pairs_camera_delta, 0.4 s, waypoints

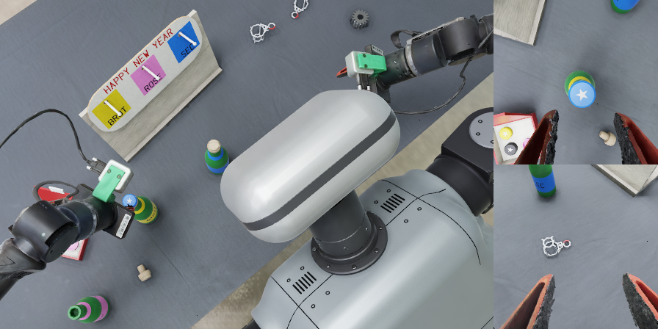R 201 -155 930, -71 21 67, -7 -97 23, 47. L -235 75 857, 16 -8 98, 88 46 -11, 40. Camera 1064, 0 -24 -97

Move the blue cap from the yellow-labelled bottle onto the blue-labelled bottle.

R: position x=+0 y=+1 z=+1 rotation rx=+0.1 ry=+0.2 rz=-0.1 grip=+1 | L: position x=+4 y=-2 z=+44 rotation rx=-0.2 ry=-0.1 rz=-0.4 grip=+1
